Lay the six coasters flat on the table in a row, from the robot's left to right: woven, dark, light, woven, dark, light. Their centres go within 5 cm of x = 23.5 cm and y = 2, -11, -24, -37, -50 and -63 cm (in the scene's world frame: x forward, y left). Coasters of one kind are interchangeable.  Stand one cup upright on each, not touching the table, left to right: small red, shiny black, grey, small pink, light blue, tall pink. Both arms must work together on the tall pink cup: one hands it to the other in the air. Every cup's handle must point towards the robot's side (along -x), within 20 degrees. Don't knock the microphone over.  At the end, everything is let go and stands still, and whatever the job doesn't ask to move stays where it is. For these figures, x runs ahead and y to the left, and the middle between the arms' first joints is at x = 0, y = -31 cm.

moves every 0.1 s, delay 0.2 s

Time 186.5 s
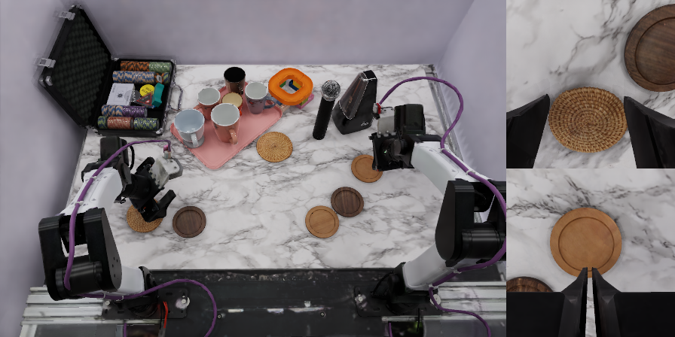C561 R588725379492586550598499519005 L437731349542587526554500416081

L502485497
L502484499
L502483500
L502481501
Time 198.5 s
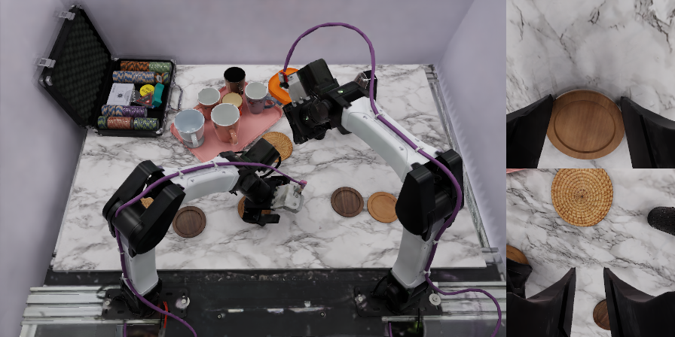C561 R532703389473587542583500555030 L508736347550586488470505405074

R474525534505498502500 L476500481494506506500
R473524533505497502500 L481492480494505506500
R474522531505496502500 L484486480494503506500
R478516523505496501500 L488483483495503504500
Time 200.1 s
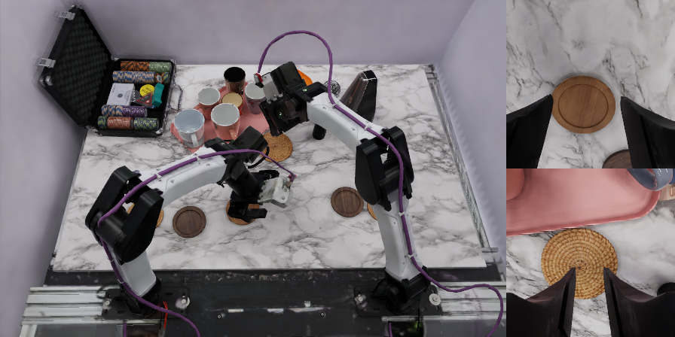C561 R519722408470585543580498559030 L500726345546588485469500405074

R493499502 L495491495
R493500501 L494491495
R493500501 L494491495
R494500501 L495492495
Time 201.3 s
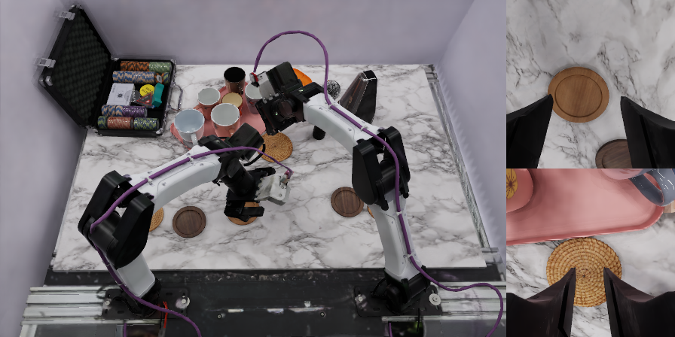C561 R516722409468584544579498561030 L498722344546588485472499404074

R502501500
R502501499
hold
R502501499 L489496506500492500500
L478490512500483500500
L467486517500476500500
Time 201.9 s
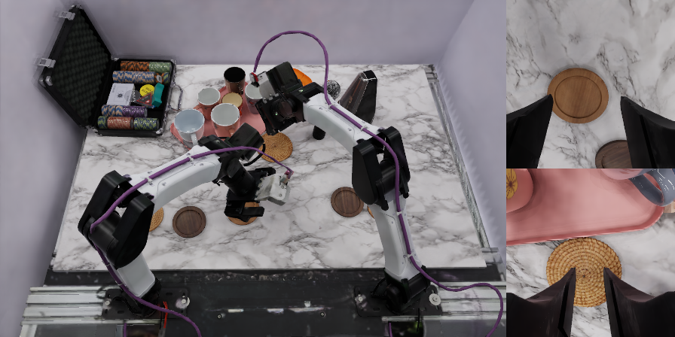C561 R516722409468584544579498561030 L498722344546587485472498404074

L461483518500472501500
L458486516500471502500
L458491514499471503500
L455494513498471504500
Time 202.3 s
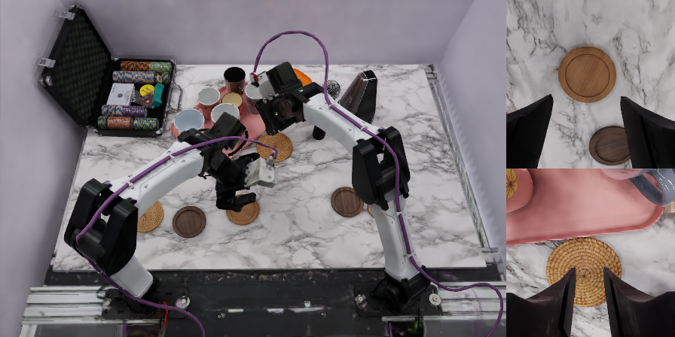C561 R516722409468584544579498561030 L491716349551586496493500400074

L455493514498470505500
L455492514498470505500
L457493512497472505500
L467496508498478505500
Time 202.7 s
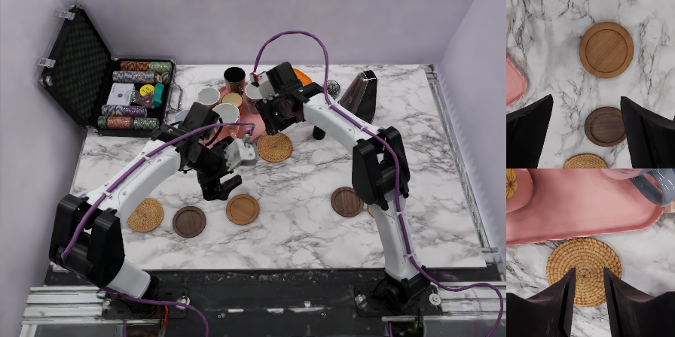C561 R516722409468584544579498561030 L480711354551585511521499402074

L471496508498481504500
L475495507499484504500
L475494509500484504500
L477492510501486504500
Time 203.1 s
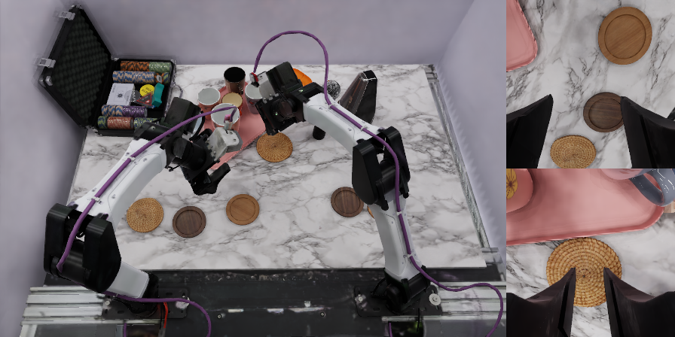C561 R516722409468584544579498561030 L472709356547586518541497409074

L482492509502488504500
L484492508502490504500
L485493507502491504500
L484493507502491504500
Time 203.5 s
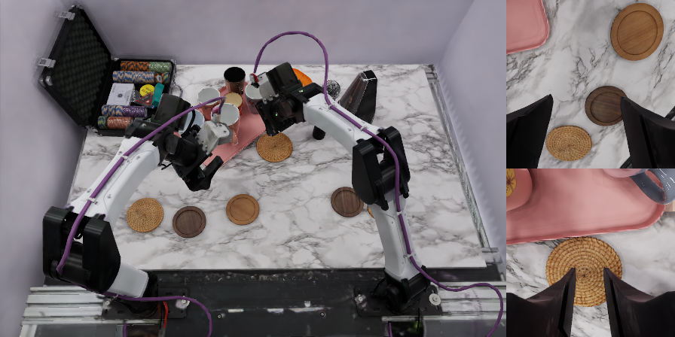C561 R517722409468584544579498561030 L468708357545587522552495415074

L484493508503491503500
L485494507503492503500
L488495506503494503500
L491496505502496504500
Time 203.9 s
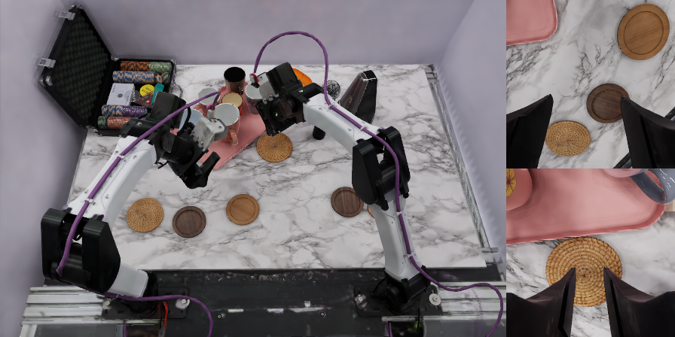C561 R517722409468584544579498561030 L465706358543587525557495418074

L492497505502497504500
L492497505502497504500
L494498504502498503500
L495499502501498502500
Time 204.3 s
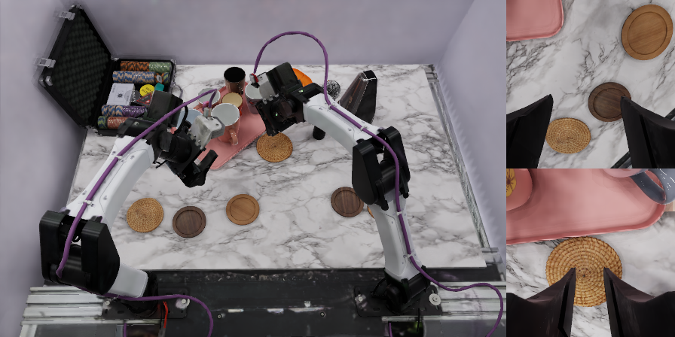C561 R517722409468584544579498561030 L464706358541587527560496420074

L497499501
hold
hold
hold
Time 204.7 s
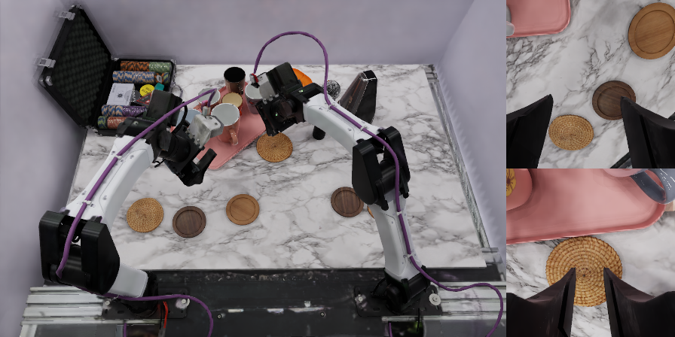C561 R517722409469584544579498561030 L463705359539588528561498421074

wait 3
R500508501
R501517500
R500524501
R499525504
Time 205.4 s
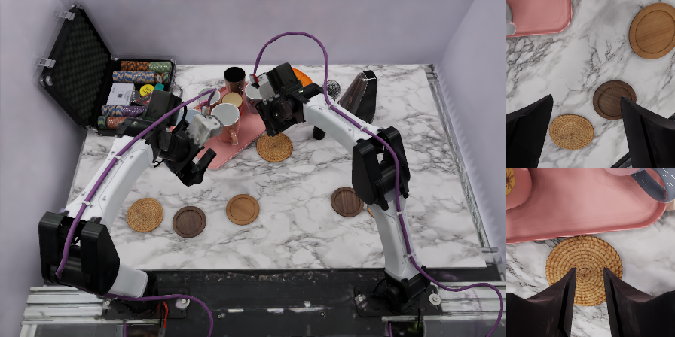C561 R517724408469585543579498561030 L463705359539588529561499421074

R496519508504500502500
R495517509504500503500
R497516506504499502500
R499516503503500502500
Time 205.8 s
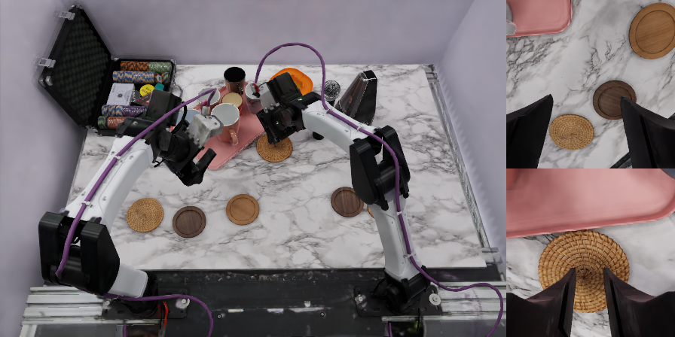C561 R518731406470586542579498561030 L463705359539588529561499421074

R502517500503500501500
R506519495
R507520493 L505500507502494497466
R507521492 L509501513503488495466
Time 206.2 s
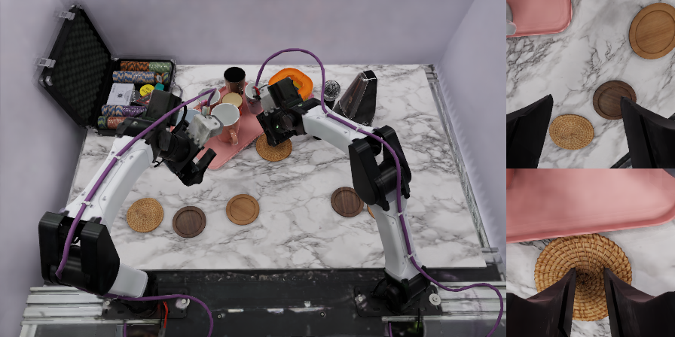C561 R518733407468583545579498561030 L463705359539588529561499421074

R508522487496499498500 L513501521506481492475
R509522482496499497500 L516503526508477491500
R511522469495499497500 L517506527508474491500
R513522457494500496500 L518508528509473491500
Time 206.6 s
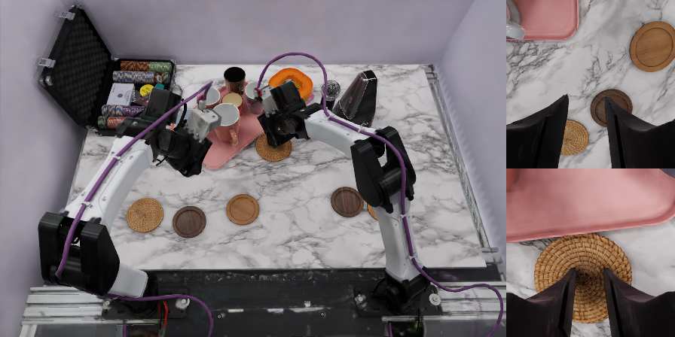C561 R518732407466580549580497561030 L465704362540585535570497429040

R516522447492500495500 L517507530510472492500
R514522443491500495500 L515507532511471492500
R511523443492500495500 L515505533512471493500
R510523444492500495500 L514506533513470493500
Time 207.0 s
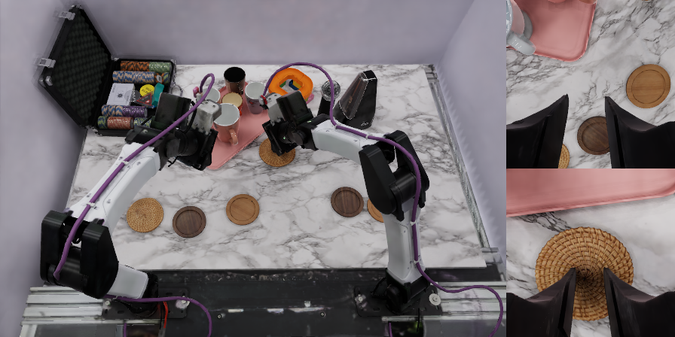C561 R521732399465579550580497560030 L471705368537579550584495446040

R511523443492500495500 L513508533513470494500
R512523443492500495500 L513511533512469495500
R513523443492500495500 L511513533512469496500
R513523443491500495500 L510513533513468497500
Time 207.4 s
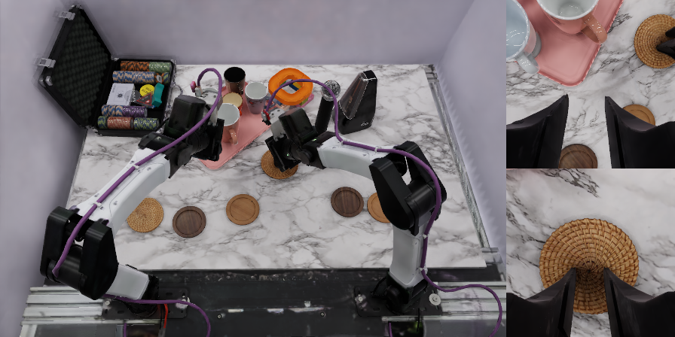C561 R522732387464578551579497561030 L478704376529569566594492467040

R514523443491501495500 L508511532514468498500
R514523442491501494500 L508509532515468498500
R515523442491501494500 L507505532516468499500
R516523442491501494500 L508500533517467499500
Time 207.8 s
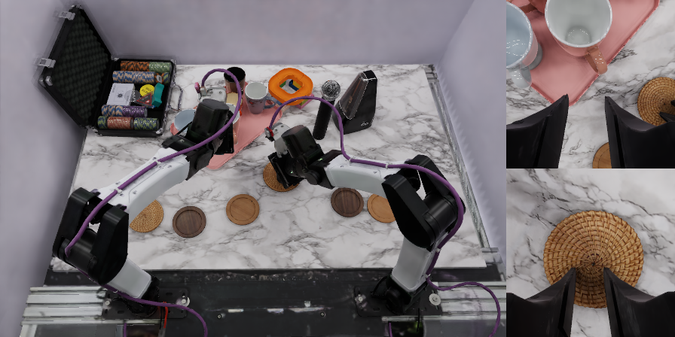C561 R524732374464578551579497561030 L484707384513563577599491491040

R517523440491501494500 L508494533518469500500
R519523438491501494500 L506493530517470500500
R518523442490501493500 L503496523515474501500
R518523447490501493500 L498498515511481502500
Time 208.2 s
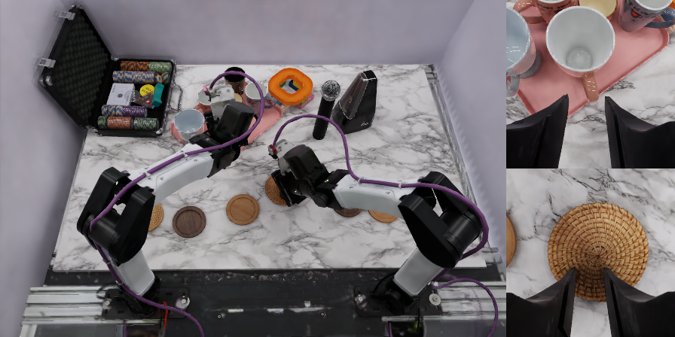C561 R525732361463577552579497561030 L489709392493554584598490515040

R519523451490501492500 L495500507508487502500
R519523456491502492500 L495501503505491503500
R519523460491501492500 L497501503504494502500
R518523470491501492500 L499502502504495503500
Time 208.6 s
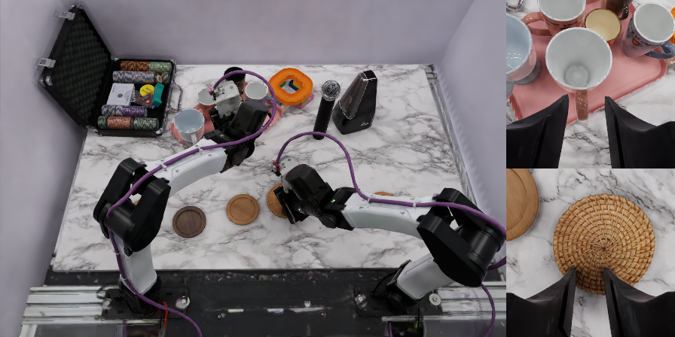C561 R526732350462577551579498561030 L490708397480547586595488529040

R518523477491501491500 L499504501503496503500
R517510481491501491500 L499505501502497503500
R517499481491500491500 L500504500501498502500
R515490482491500491500 L499503500
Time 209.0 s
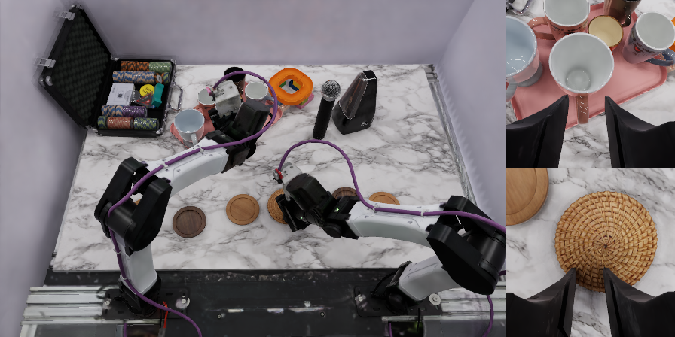C561 R527732346462577551580499561030 L490708398477545586594487531040

R511485486493499493500
R502484493496499496500
R498480499499500500540
R497479503500502501540 L500502499
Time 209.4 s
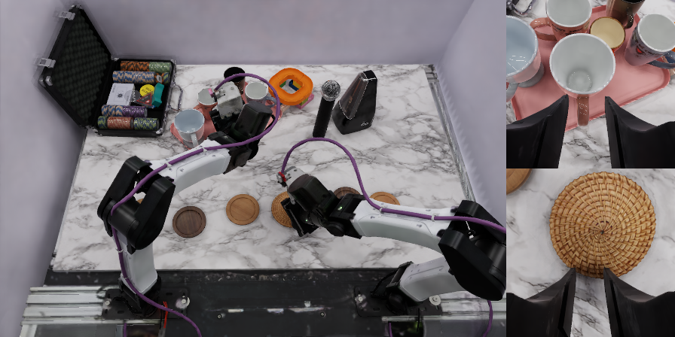C561 R532732341469584545580497560030 L489708398475543587594488533040

R497478505501503502532 L500502499
R496478507501503502505 L500502499
R497479508502503502500 L500502499
R497480508502503502500 L500502499
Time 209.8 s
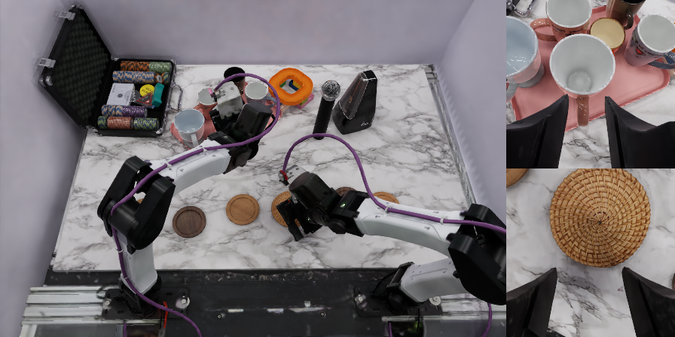C561 R533729340471585544581497559071 L489708398475543587594488533040

R498480509502504502500 L500502499
R498481510503504502500 L500502499
R497483511503503502500 L500502499
R496485510503502502500 L500502499
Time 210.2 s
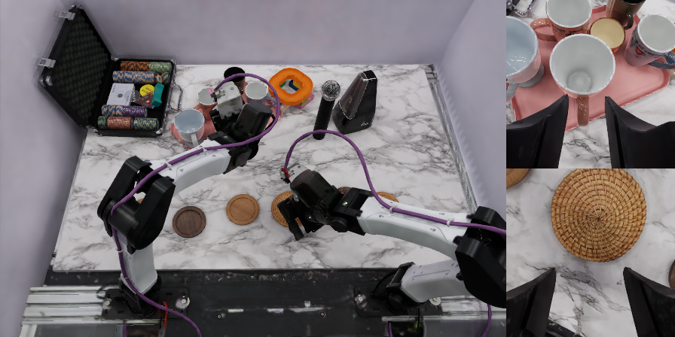C561 R534726340472585543582498558073 L489708398475543587594488533040

R496487510503502501500
R494486510503502502500 L500502499
R494487510504501502500 L500502499
R494487510504501502500 L500502499
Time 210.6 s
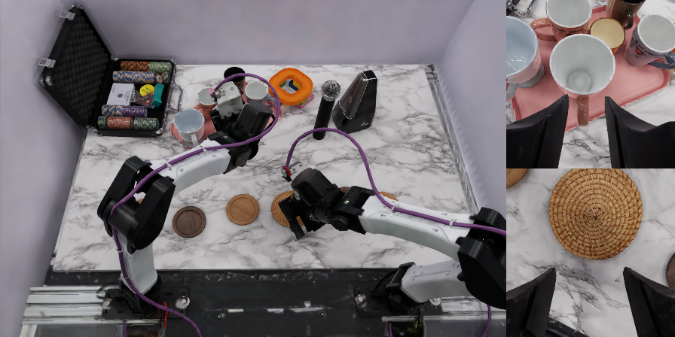C561 R535726340472586543582498557073 L489708398475543587594488533040

R495489509503501502500
R497493507503501501500
R499497504
hold
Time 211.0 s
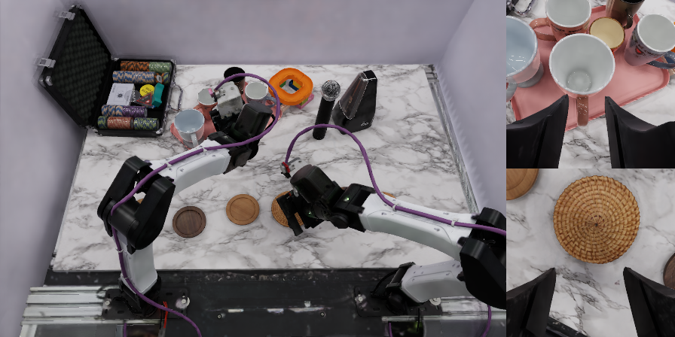C561 R533723341471584545583498556073 L489708398475543587594488533040

hold
hold
hold
hold
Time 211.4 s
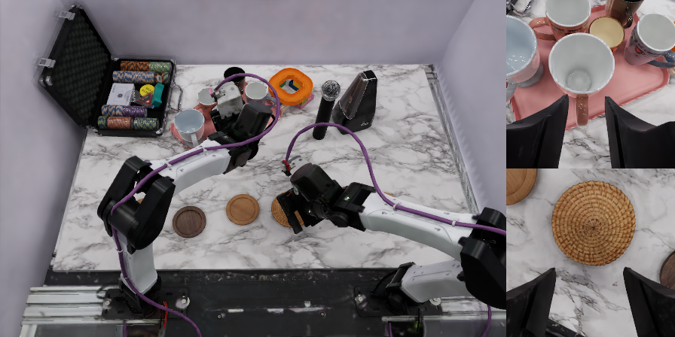C561 R533722342472584547583497555073 L489709398475544587594488533040

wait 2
R511500507499508500500
R522499514499516500500
R532499519499524500500
R538500520498528499500
R539500518498529499500
R540501517497529499500
R540501518497529499500
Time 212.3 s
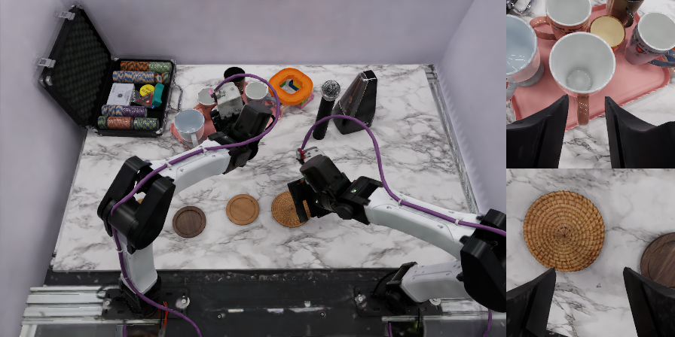C561 R541722349481584552593498537073 L489709398475544586594488533040

R539500518498529499500
R538500519498529499500
R538503518497529499500
R539507518496529499500
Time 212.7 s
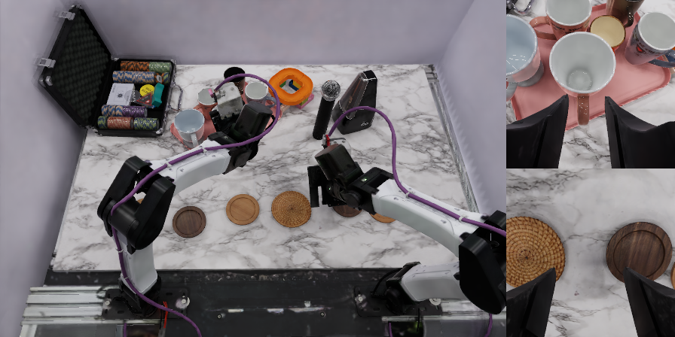C561 R553721355496584554600499509073 L489709398475544586594488533040

R537510515495528498500
R527510509495521498500
R522509507496518498500
R520509505496516499500
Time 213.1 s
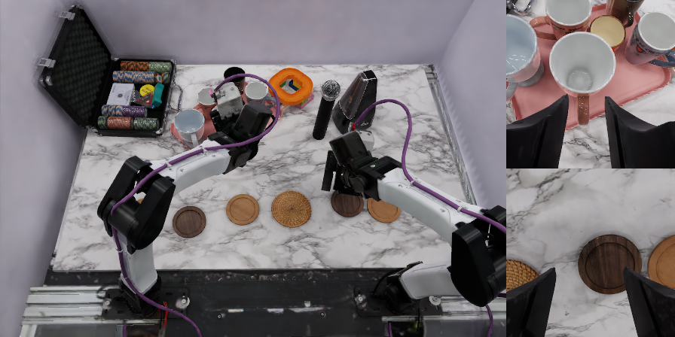C561 R564722362511584552598499481073 L489709398475544586594488533040

R521509506496515499500
R520509505496514498500
R515508503496511498500
R512507501497509498500
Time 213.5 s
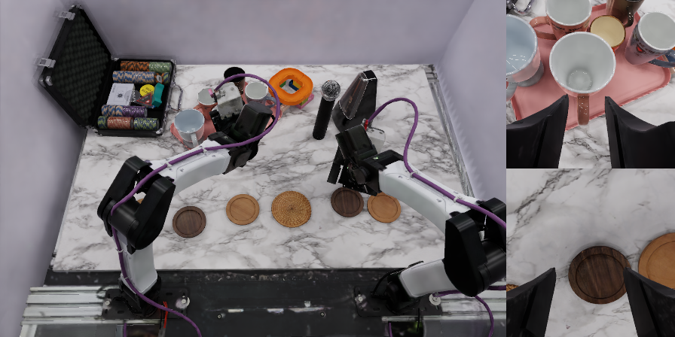C561 R569723365518585549594500467073 L489709398475544586594488533040

R512507501497508498500
R513508501496508498500
R513509501496509498500
R511508501496507498500
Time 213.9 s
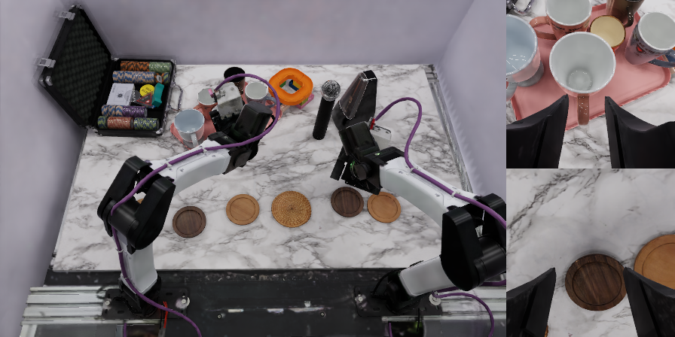C561 R572723366521585548591500459073 L489709398475544586594488533040

R509507498496505498500
R507505497497504498500
R505505496497503498500
R505505496497502498500
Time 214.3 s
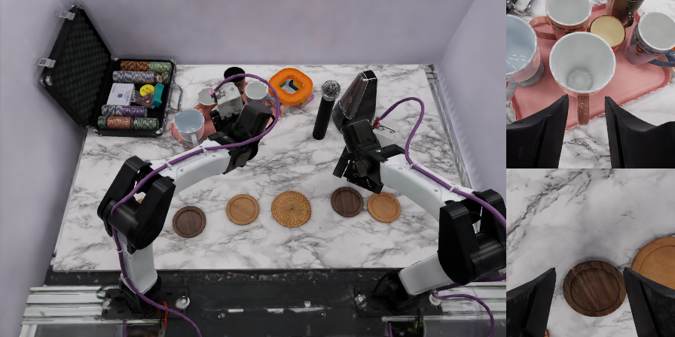C561 R574724367523585546589500455073 L489709398475544586594488533040

R505505496496502498500
R505505496496502498500
R504505496497502498500
R503504497497501498500
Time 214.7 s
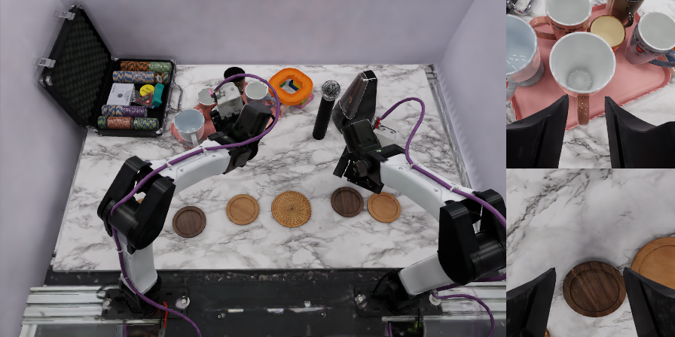C561 R575724367524586546589500454073 L489709398475544586594488533040

R502502498
hold
hold
hold
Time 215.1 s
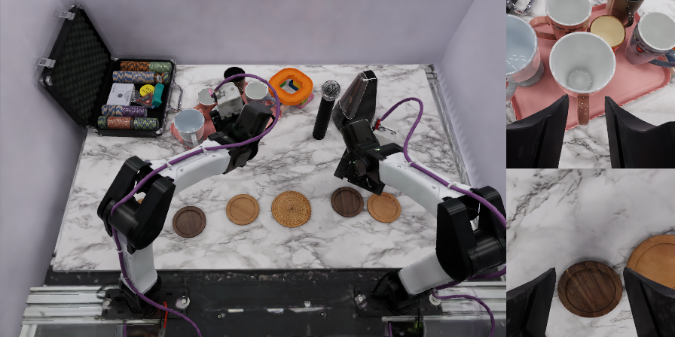C561 R575725367526586543588497453073 L489709398475544586594488533040

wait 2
R500507501
R500515500
R500518500
R500520499
R501521497
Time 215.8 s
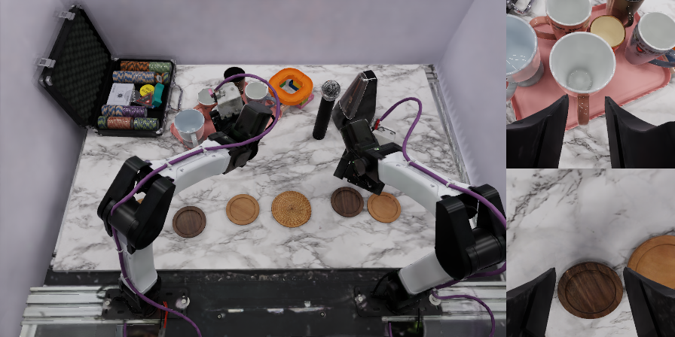C561 R575726367526586543588497453073 L489709398475544586594488533040

R501521496
R501520496
R501520496
R501519496
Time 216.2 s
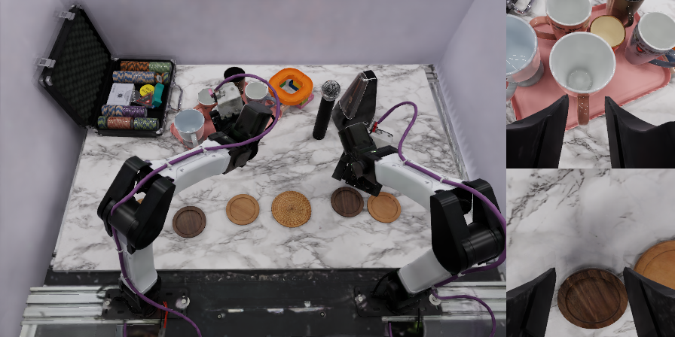C561 R575730368526586543588497453073 L489709398475544586594488533040

R501519496
R502515495
R502512495
R500509492
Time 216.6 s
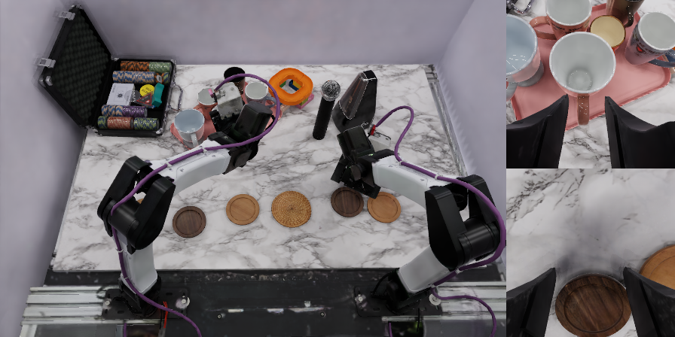C561 R575734368526586543588497453073 L489709398475544586594488533040

R499509489
R496509482
R494508478
R485508471
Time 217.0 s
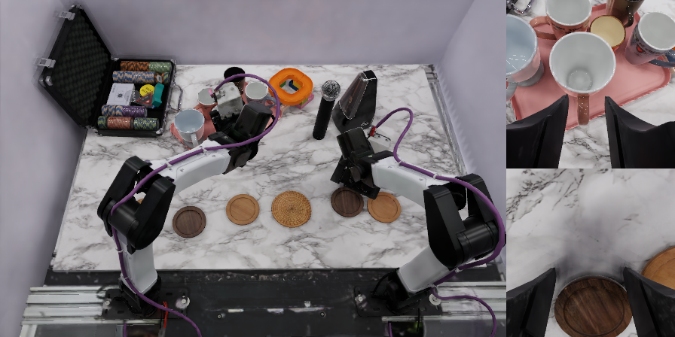C561 R575734368527586544588497452073 L489709398475544586594488533040

R478508466
R476508466497499502500
R480508467497500502500
R488508471496502502500
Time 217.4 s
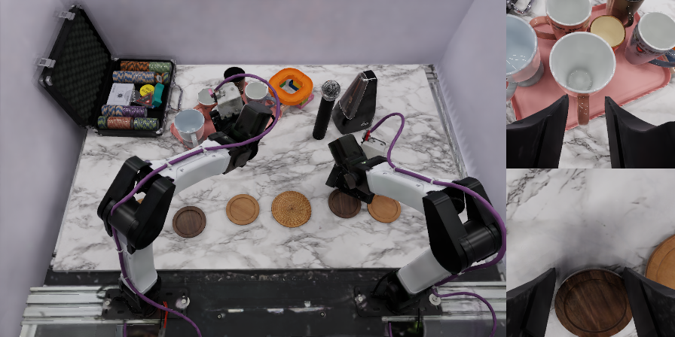C561 R570734365527584546588497453073 L489709398475544586594488533040

R493508475496502501500
R499504480496501501500
R501500483495500501500
R503483488495499501500
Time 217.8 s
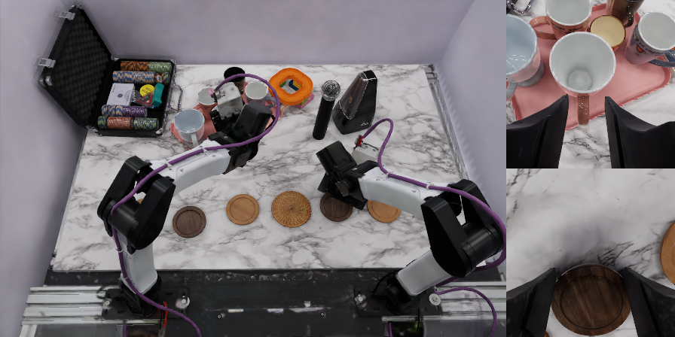C561 R566734361527584547588498452073 L489709398475544586594488533040

R504465493496499501500
R503460498497499502500
R501463500499498503500
R502481493497497502500
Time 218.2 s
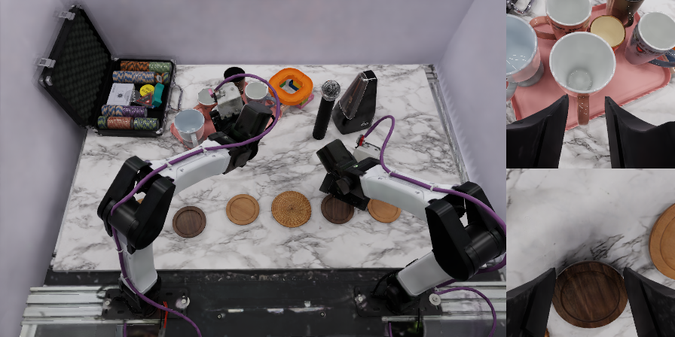C561 R567730360529585544587496451073 L489709398475544586594488533040

R502495488495496500500
R500499489496496501500
R498499493497496502500
R497498495498497502500
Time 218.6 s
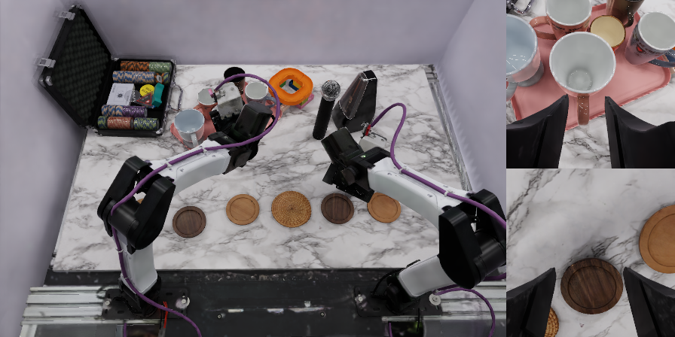C561 R568723361529585544586497450073 L489709398475544586594488533040

R497498495498497502500
R497498496499497502500
R497497497
R498498499
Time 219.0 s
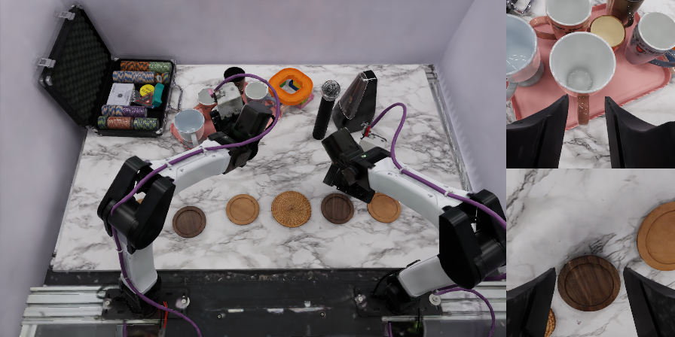C561 R568723360528586543587496451073 L489709398475544586594488533040

hold
R500502499
R501503499
R501502499
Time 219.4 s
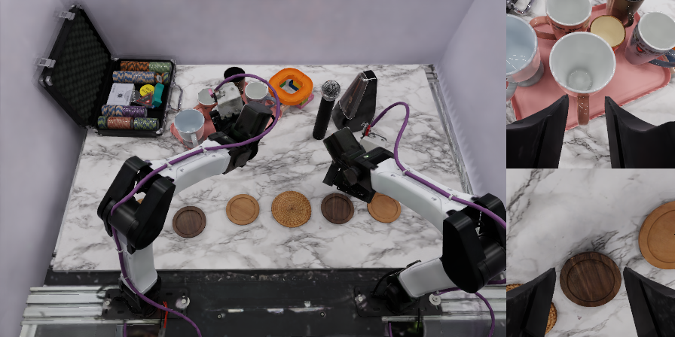C561 R567722360526586544588498453073 L489709398475544586594488533040

R501502499
R501503499
R501502499
R501502499
R501502499
R501502499 L500509500498499502500
R501502499 L500517499497499503500
R501502499 L500526498495498504500
R501502499 L499533498493497505500
R501502499 L499536497493497506500
R501502499 L499534497493496506500
